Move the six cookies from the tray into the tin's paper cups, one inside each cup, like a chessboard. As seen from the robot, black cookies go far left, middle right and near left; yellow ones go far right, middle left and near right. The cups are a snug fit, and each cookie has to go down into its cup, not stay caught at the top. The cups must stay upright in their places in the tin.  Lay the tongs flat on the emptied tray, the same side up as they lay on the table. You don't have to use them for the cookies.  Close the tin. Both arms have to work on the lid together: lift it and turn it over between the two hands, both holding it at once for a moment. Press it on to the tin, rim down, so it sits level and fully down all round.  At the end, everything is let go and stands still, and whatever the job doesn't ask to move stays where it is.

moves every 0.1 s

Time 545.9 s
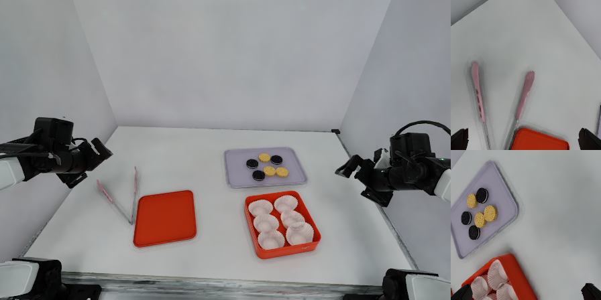C540 R592624364481578560578549461097 L402620376501572569574453548096

R493505512500494497495
R485510524499488494495
R484510528500486493500
R482506538503483491495
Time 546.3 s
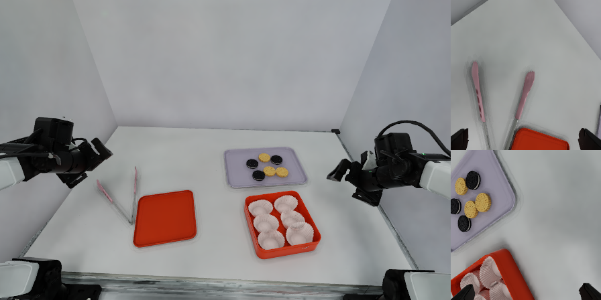C540 R588632366478584550583544464092 L402620376501572569574453548096

R483498545508481490500
R485490544511483491500
R482494546510481491500
R482497545509481490500
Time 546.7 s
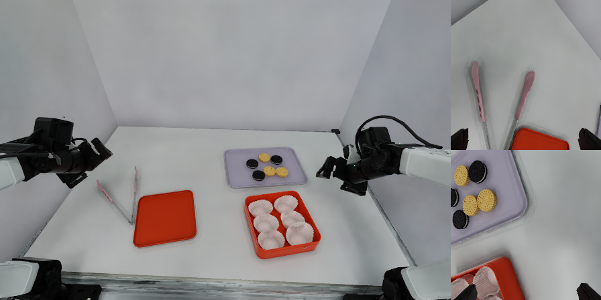C540 R583635375476585547590538478088 L402620376501572569574453548096

R483495542508482491500
R481498544508481491492
R481499544507480491492
R483498541507482492494
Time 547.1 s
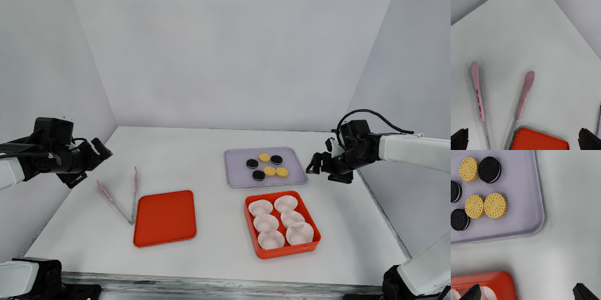C540 R577638386474587543595531495081 L402620376501572569574453548096

R481500542507481491495
R481502541506480491495
R482499538506482492500
R481503538504481491495
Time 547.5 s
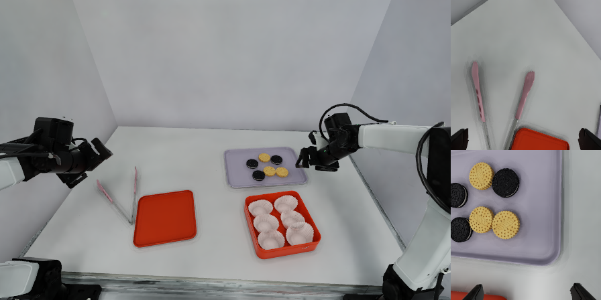C540 R572641397473587540596524512076 L402620376501572569574453548096

R481506535503480490500
R483505531502482491500
R482508531501480490495
R482509530500479490495
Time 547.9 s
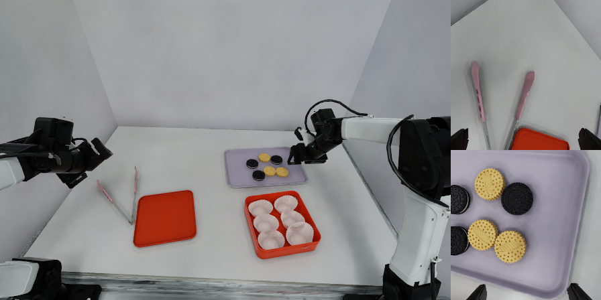C540 R567644406474589537595518526071 L402620376501572569574453548096

R484506528501481491500
R482508528501481491500
R484509523499482490500
R484507525500482491500
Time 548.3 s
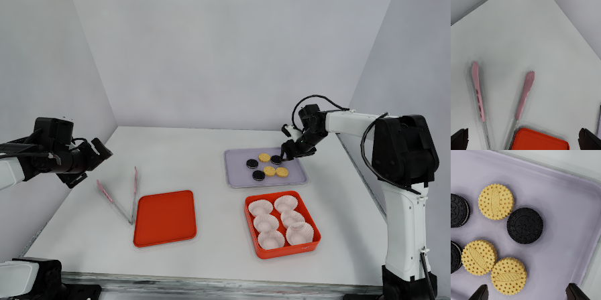C540 R562647416475591533590510541068 L402620376501572569574453548096

R489505516500486493500
R492505509499488494492
R494503508499489494492
R492501513500490495494
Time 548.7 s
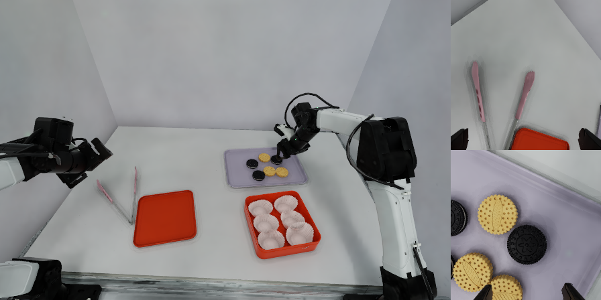C540 R558650422476592530585505552061 L402620376501572569574453548096

R492503511500491495500
R493504506499492496500
R494502505499493496500
R495501506499493497500
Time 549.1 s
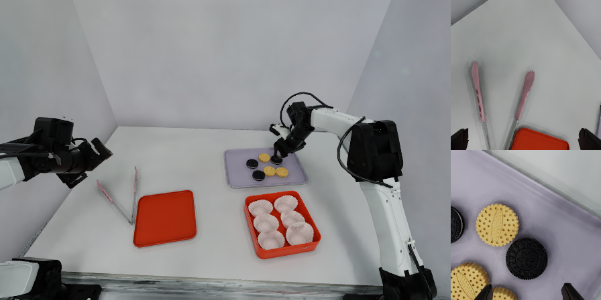C540 R556651425477593528582503557060 L402620376501572569574453548096

R494500507500493497500
R495501506499493497500
R496500502499495497500
R497499500499496498500
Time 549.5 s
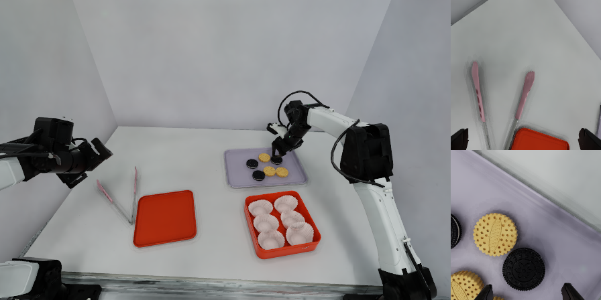C540 R555652427478594527579501561060 L402620376501572569574453548096

R498499497499497499500
R498497499
R498497501
R498497501
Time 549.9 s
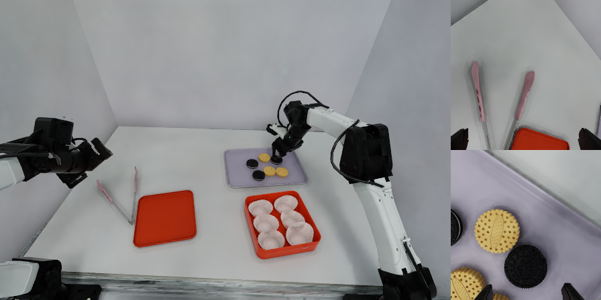C540 R555652427479594526579501562060 L402620376501572569574453548096

R498497501
hold
hold
hold
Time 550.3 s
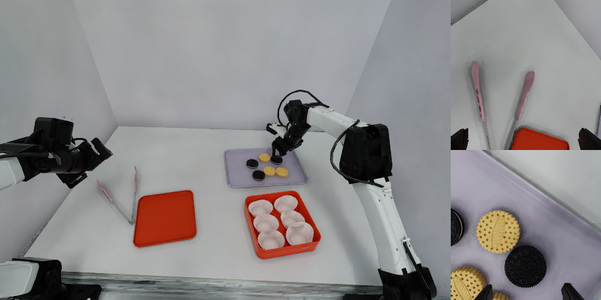C540 R555652427478594526578501563060 L402620376501572569574453548096

hold
R498506501
R497512502501500501500
R497518502
R497522502
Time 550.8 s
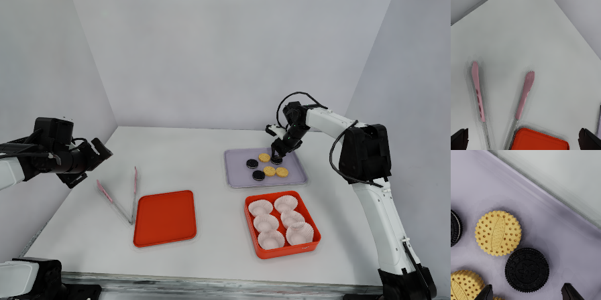C540 R554654427479594525578501563060 L402620376501572569574453548096

R497522502
R498519503
R498516504
R498514503
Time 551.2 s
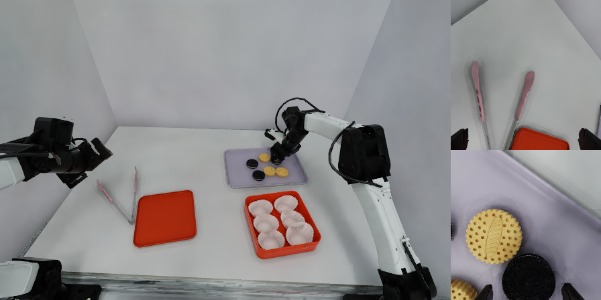C540 R554658427478594525578501563060 L402620376501572569574453548096

R499510503
R499508502
R499507501
R499507500
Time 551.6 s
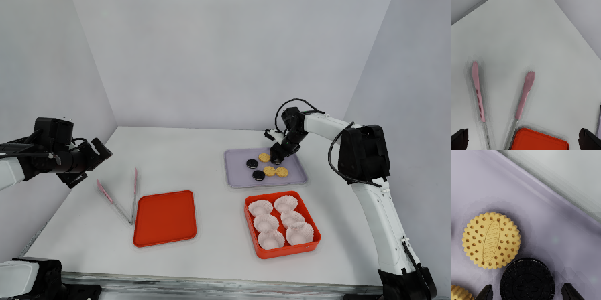C540 R554659427478594526578500563060 L402620376501572569574453548096

R499507500
R499506500
R499502501
hold
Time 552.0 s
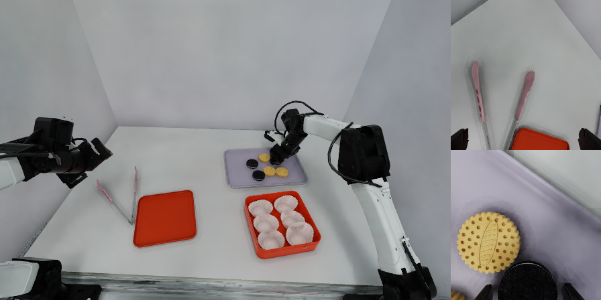C540 R554661427478594527578500563060 L402620376501572569574453548096

R499500500500501501470
R500499499500501500470
R500499499500500500480
R500498499500500500485
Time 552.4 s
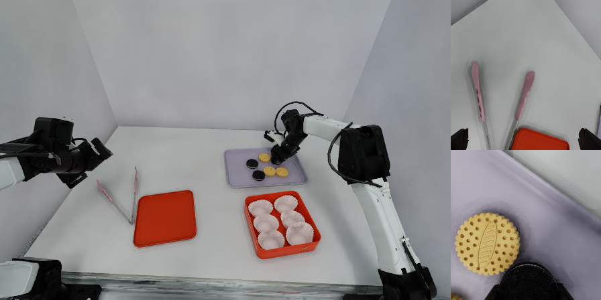C540 R554661427478594527578500563046 L402620376501572569574453548096

R500498499500500500485
R500499499500500500485
R498476495500502500490
R497453491
R491443475500506500490
R485434461501509500490
R483437456504511500490
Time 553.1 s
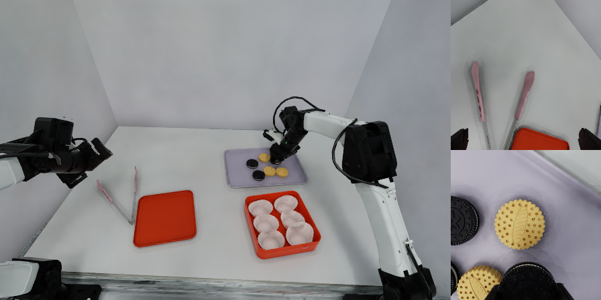C540 R550653418479595524580503560046 L402620376501572569574453548096

R484449457504511500490
R487465464504512500490
R495480479504511499490
R496482479504512499490
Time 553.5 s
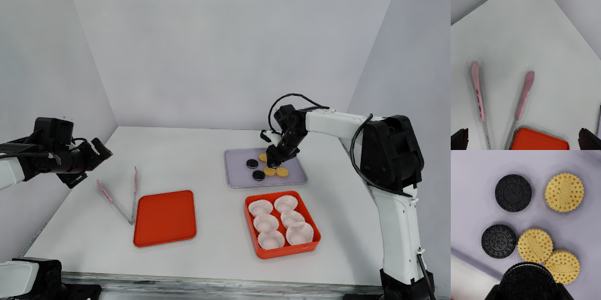C540 R545645404480595524583503555046 L402620376501572569574453548096

R494478478506512499490
R491472471506512499490
R491470480507510500490
R490471481507510500490
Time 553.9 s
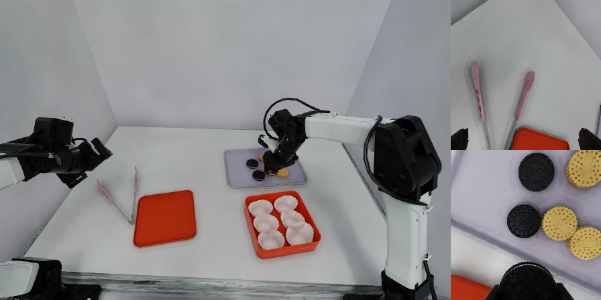C540 R540642393482595525587503550046 L402620376501572569574453548096

R492476479506512500490
R492481470505513499490
R494481477505511499490
R492482477506511500490
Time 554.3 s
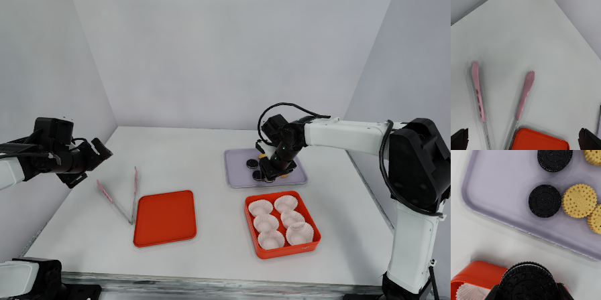C540 R535640382484595526590502544046 L402620376501572569574453548096

R493486477506512500490
R494492472505513499490
R494490478505511499490
R493489483506510500490
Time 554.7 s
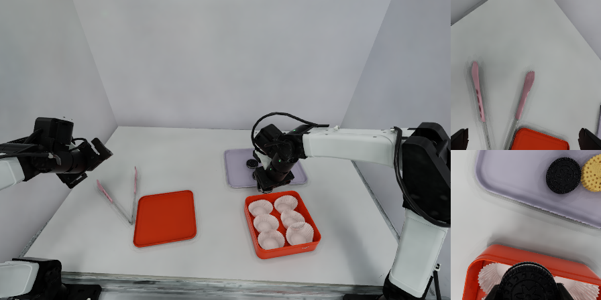C540 R532640372487596526592501539046 L402620376501572569574453548096

R496489489507510500490
R499490490506510500490
R498489492506509500490
R498488495506508500490
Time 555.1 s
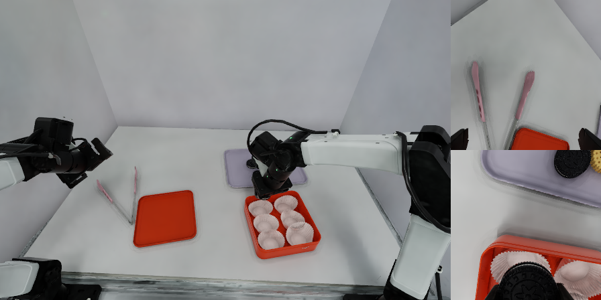C540 R530641365489595528594501533046 L402620376501572569574453548096

R500489498506507500490
R501489499506506500490
R502489500506506500490
R501489500506505500490
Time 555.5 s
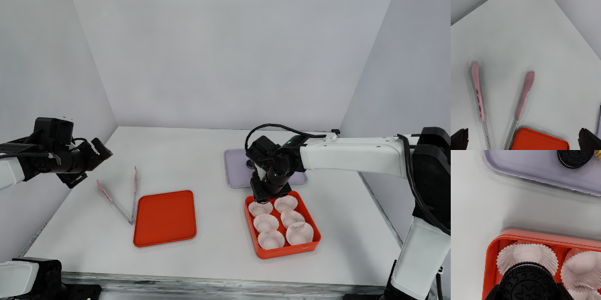C540 R529641362490595528595501530046 L402620376501572569574453548096

R501488500506505500490
R501489502506504500490
R503488505506504499490
R504488507506504499490
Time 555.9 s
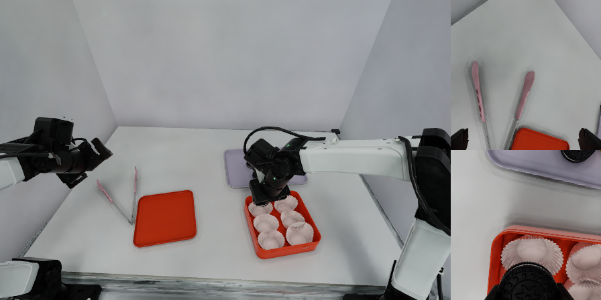C540 R528642360490595529596501529046 L402620376501572569574453548096

R504488509506503499490
R504488508505503499490
R504488508505502499490
R503489507505502500490
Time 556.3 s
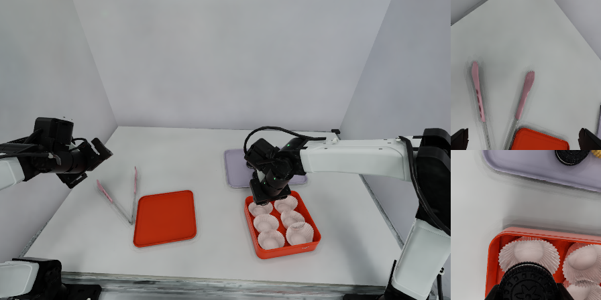C540 R529641361491595531596500528046 L402620376501572569574453548096

R502490506504501500490
R501493504
R500497502
hold
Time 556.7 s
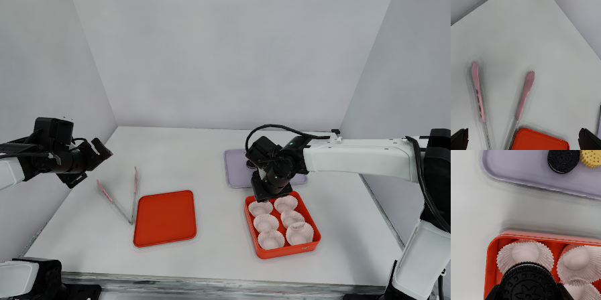C540 R529639362492594534596499527046 L402620376501572569574453548096

hold
hold
hold
hold
hold
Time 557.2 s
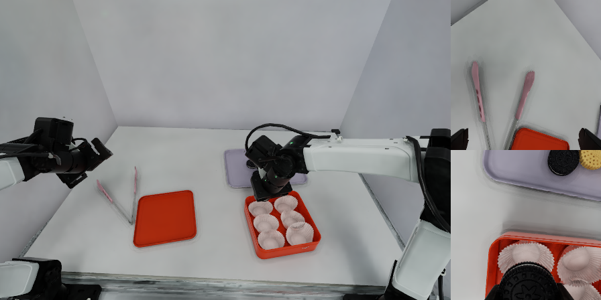C540 R529638362491593535596499527046 L402620376501572569574453548096

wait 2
R499512499
R499522499
R499531500
R500539499
R500540498
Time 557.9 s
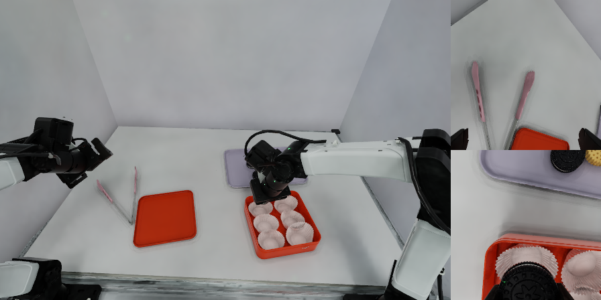C540 R529643363491593535596499527046 L402620376501572569574453548096

R500536499
R499530500
R499527500
R500524499
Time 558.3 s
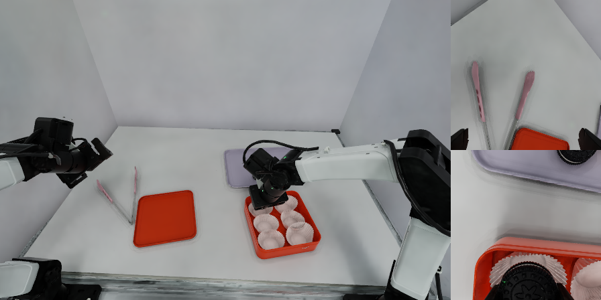C540 R528649363491593535596499527046 L402620376501572569574453548096

R501522498
R502518497
R502516497
R503515497
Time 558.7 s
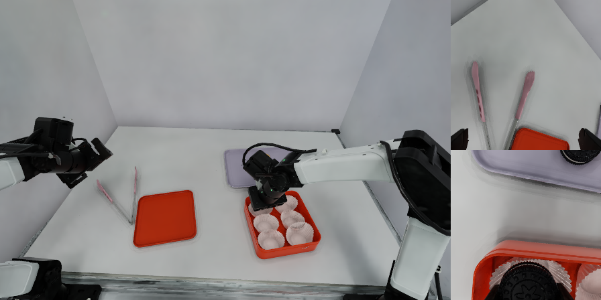C540 R528650363490593536596500527046 L402620376501572569574453548096

R504515496
R504515496
R504515496497500498490
R504513496498500498514
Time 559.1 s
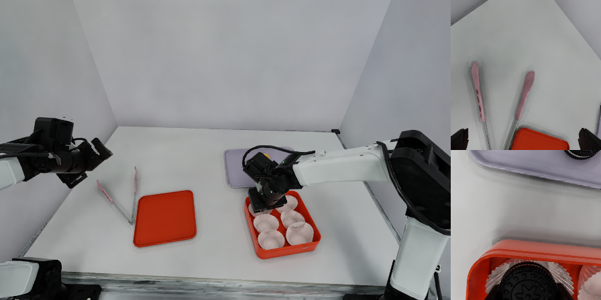C540 R528653363491593535596499527046 L402620376501572569574453548096

R502508497498500499510
R500503498499500500508
hold
hold
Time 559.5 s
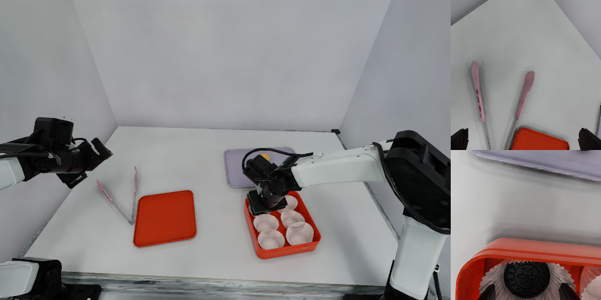C540 R529654362492594534596499527056 L402620376501572569574453548096

hold
R499476500
R499452500
R501438506501502501500
R504430512503505502500
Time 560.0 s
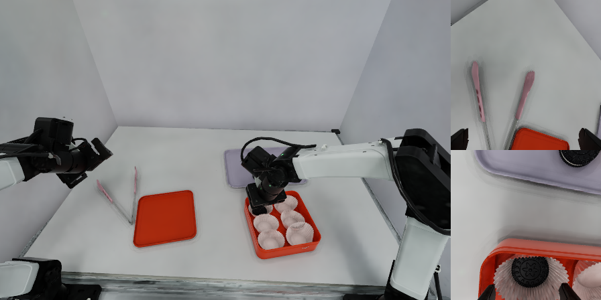C540 R527645364491593534596500527056 L402620376501572569574453548096

R511449522503507501500
R517472531502508498500
R521490540501509497500
R517498530500506496500
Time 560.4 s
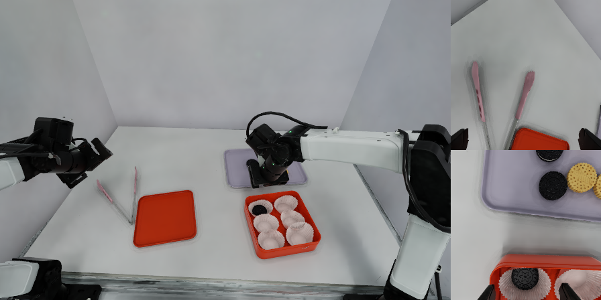C540 R529636374491592538598502518056 L402620376501572569574453548096

R514503531501505496504
R512502533502504496500
R511501543504505497500
R514504549505506497500
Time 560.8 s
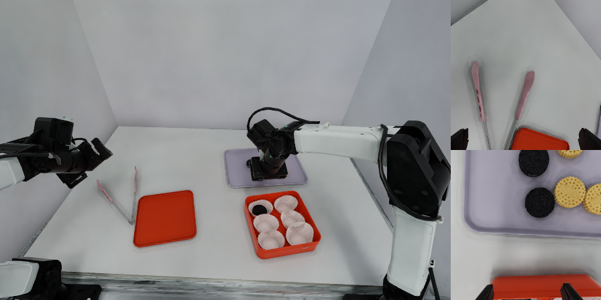C540 R531639383494592538599501512059 L402620376501572569574453548096

R514505550505506498500
R511504551506505498500
R506498539506503499500
R506498540507503499500
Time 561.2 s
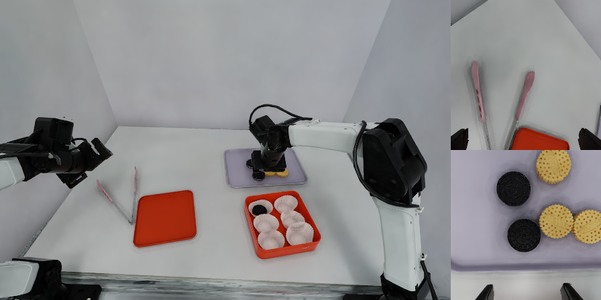C540 R534644395498592539600500506059 L402620376501572569574453548096

R508499541506504499500
R509500550507505499500
R509499541506504498500
R511500539506505498500
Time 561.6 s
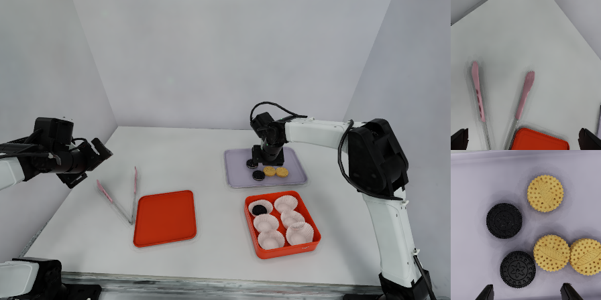C540 R536647406499591541600501501059 L402620376501572569574453548096

R509499540506504498500
R509499546507505498500
R511500538505505498500
R514501531504504497500
